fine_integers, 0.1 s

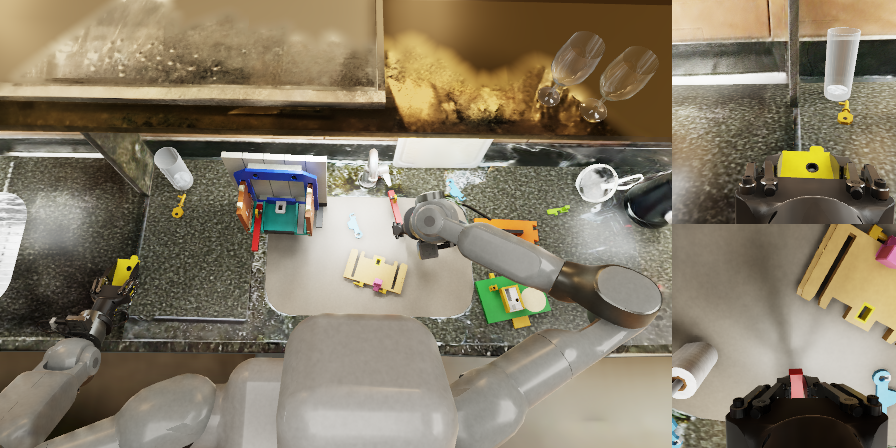R 449 -197 43, 26 5 -97, -21 98 0, 16. L 334 517 73, 88 -3 -48, -3 -100 1, 55. Camera 50 -5 1217, 33 -1 -94, 1 -100 1
44897,-19691,4349,-3007,28626,370,1571,33371,51744,7315,26837,-343,15920,5481

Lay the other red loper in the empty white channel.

43900,-19859,4323,-2974,28630,336,340,33363,51747,7309,26827,-352,15926,4232
